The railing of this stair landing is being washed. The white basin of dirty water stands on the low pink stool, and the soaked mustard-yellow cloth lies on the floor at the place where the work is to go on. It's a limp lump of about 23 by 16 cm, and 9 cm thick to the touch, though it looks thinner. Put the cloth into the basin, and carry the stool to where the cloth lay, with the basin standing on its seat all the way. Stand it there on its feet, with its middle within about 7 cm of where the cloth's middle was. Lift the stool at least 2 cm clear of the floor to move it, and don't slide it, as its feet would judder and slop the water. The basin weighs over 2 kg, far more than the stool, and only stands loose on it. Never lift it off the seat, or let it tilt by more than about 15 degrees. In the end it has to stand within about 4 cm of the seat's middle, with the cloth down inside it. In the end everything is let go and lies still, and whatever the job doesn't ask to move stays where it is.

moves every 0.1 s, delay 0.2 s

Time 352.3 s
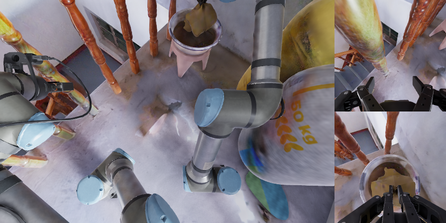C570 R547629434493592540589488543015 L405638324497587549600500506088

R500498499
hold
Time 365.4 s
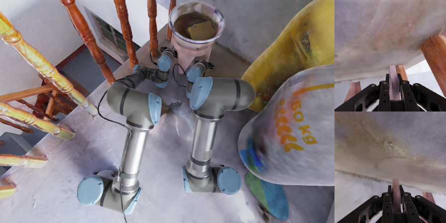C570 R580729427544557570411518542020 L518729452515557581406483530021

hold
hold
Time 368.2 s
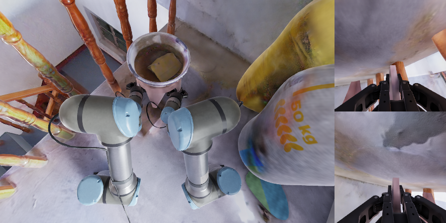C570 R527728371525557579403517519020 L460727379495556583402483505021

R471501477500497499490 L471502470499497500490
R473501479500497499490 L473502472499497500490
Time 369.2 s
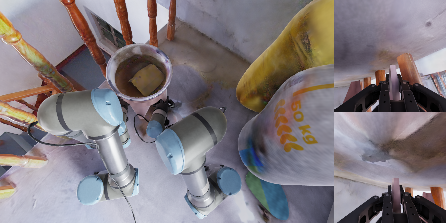C570 R508730357519556580402517511020 L441729361488556582402483498021

R501521499 L501523499
R501519500 L501521499
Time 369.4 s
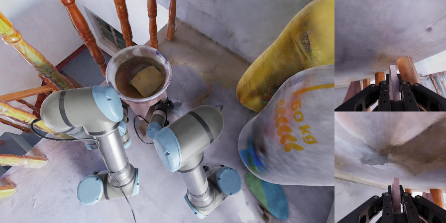C570 R508733357519556580402517511020 L441732360488556582402483498021

R501515500 L501517499
R501512500 L501514499
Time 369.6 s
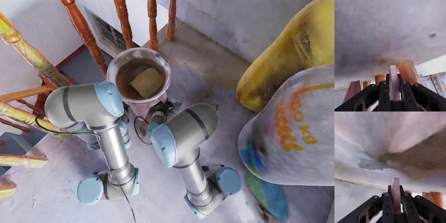C570 R508736357519556580402517511020 L441736360488556582402483498021

R501509499 L501511499
R501508499 L501510499
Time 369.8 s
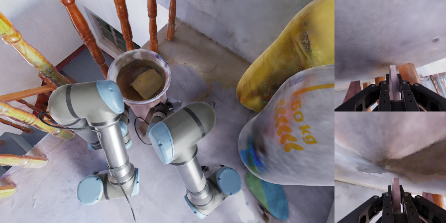C570 R508739357519556580402517511020 L441738360488556582402483498021

R501505499 L500507499
R501503500 L500505499
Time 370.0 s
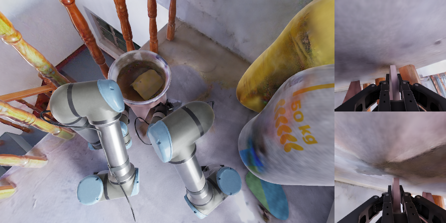C570 R508740357519556580402517511020 L441739360488556582402483498021

L501503499
L501503499
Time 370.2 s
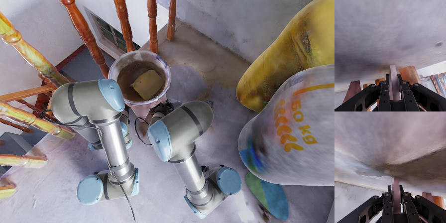C570 R508740357519556580402517511020 L441739360488556582401483498021

L500503499
L500503499
L501503499
L501503499
L500503499
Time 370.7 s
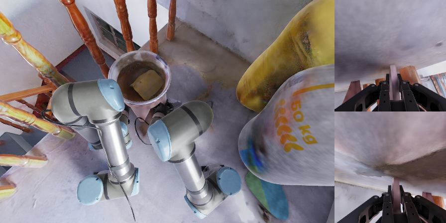C570 R508740357519556580402517511020 L441740360488556582401483498021

hold
hold
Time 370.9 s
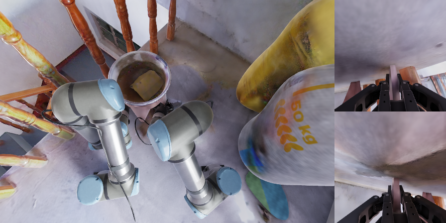C570 R508740357519556580402517511020 L441740360488556582402483498021

hold
hold
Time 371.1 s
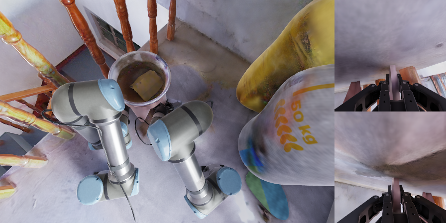C570 R508740357519556580402517511020 L441740360488556582402483498021

R500500499499500500537 L500501500499500500536
R500500499500500500537 L500501500499500500536
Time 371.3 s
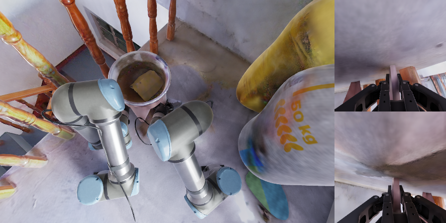C570 R508740357519556580402517511020 L441740360488556582402483498021

R500500499500500500537 L500501499499500500536
R499501500500500500525 L500501499500500500526
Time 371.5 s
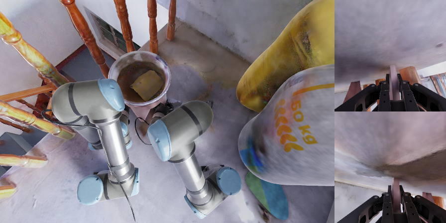C570 R508740357520557580402518511032 L441740360488557582402483498031

R499501500499500500512 L500501499500500500514
L500501500
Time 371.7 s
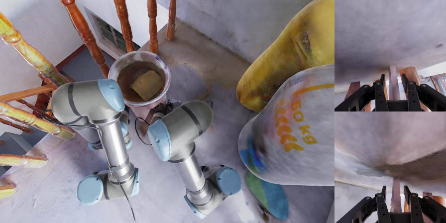C570 R508740357520556580402518512057 L441740360488556582402483498055

hold
hold
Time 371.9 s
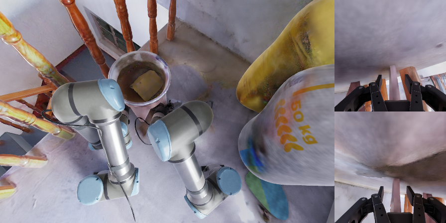C570 R508741357520557580402518512057 L441740360488556582402483498057

hold
hold
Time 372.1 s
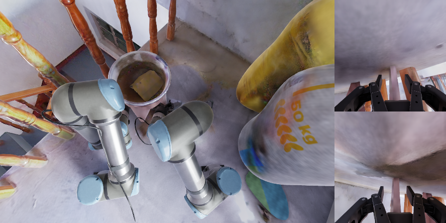C570 R508740357520557580402518512057 L441740360488557582402483498057

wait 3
R500498493 L500497493
R500496487 L500495487
R499491474 L500492474
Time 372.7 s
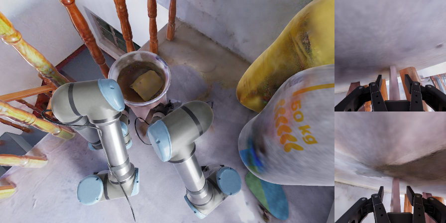C570 R508740356520557580402517512057 L441740360488556582402483498057

R499489467 L499490467
R499487462 L499488461
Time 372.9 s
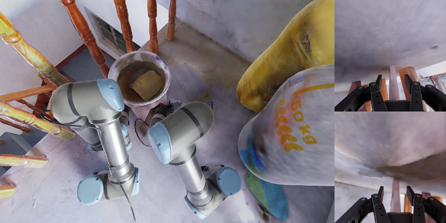C570 R508739352520557580402518512057 L441739356488556582402483498057

R500487463 L499488462
R499489471 L499491470
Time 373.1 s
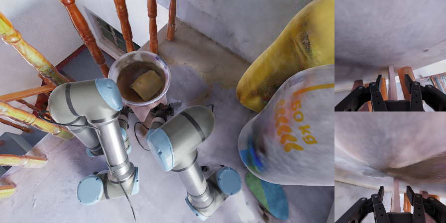C570 R507737345520557580402518512057 L440736349488556582402483498057

R499492479 L499495478
R500497491 L500498490
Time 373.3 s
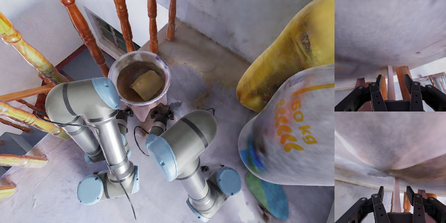C570 R507735339520557580402517511057 L440734343488556582402483498057

R501499496 L500501495
hold
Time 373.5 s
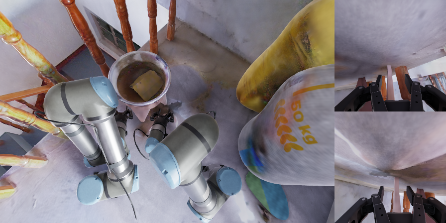C570 R507734337520557580402517511057 L440733340488556582402483498057

hold
hold
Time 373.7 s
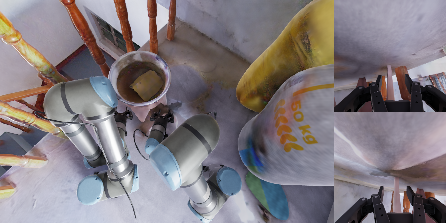C570 R507734337520557580402517512057 L440733340488556582402483498057

hold
hold
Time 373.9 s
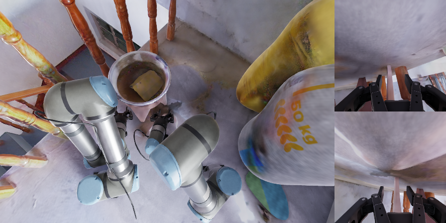C570 R507734337520557580402517512057 L440733340488556582402483498057

hold
hold
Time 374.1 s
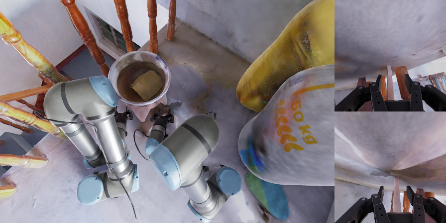C570 R507734337520557580402518512057 L440733340488556582402483498057

hold
hold
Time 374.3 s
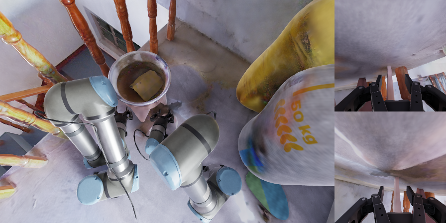C570 R507734337520557580402518512057 L440733340488556582402483498057

hold
hold
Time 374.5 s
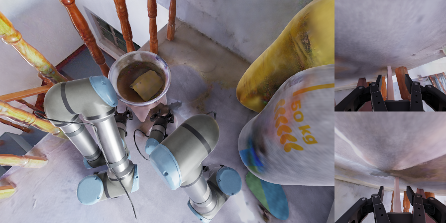C570 R507734337520557580402518512057 L440733340488557582402483498057

hold
hold
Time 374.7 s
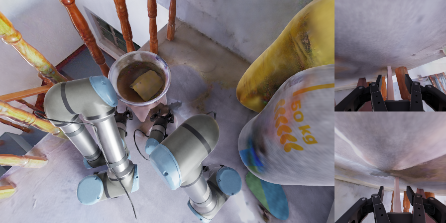C570 R507734337520557580402518512057 L440733340488557582402483498057

hold
hold
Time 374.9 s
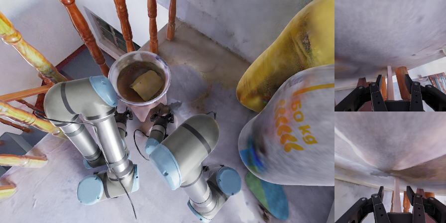C570 R507734337520557580402518512057 L440733340488557582402483498057

done
